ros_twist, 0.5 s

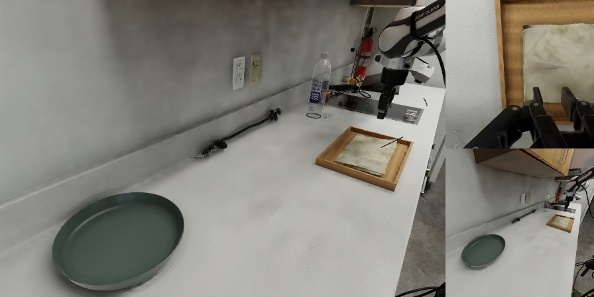R 517 -539 124, 0 -7 -100, -1 100 -7, 28. Camera 383 552 440, 55 -70 -45, -78 -63 3

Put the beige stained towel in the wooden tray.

twist: {linear: {x: 0.001, y: -0.002, z: -0.001}, angular: {x: 0.00, y: 0.00, z: 0.00}}
gripper: {position: 0.028}
